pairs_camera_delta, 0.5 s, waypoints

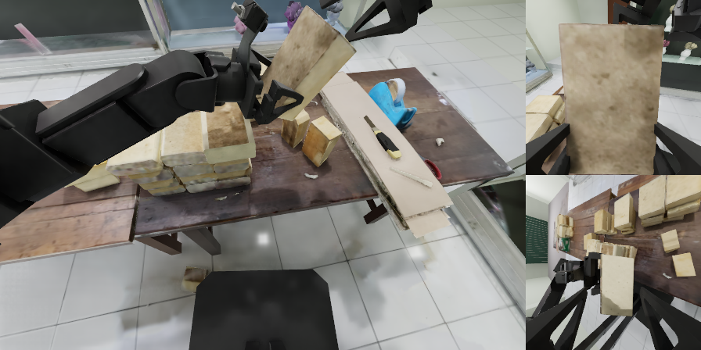R 113 -225 284, -70 23 68, 71 8 70, 78. L 42 -160 357, 89 -15 43, 37 79 -48, 80. Base. Camera 545, 2 -51 -86

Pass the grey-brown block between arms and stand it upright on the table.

R: position x=-14 y=+9 z=+17 rotation rx=-0.6 ry=+0.3 rz=-0.5 grip=+1 | L: rotation rx=+0.1 ry=+0.0 rz=+0.0 grip=-2 | base forward=+0 left=+0 turn_left=+0.0
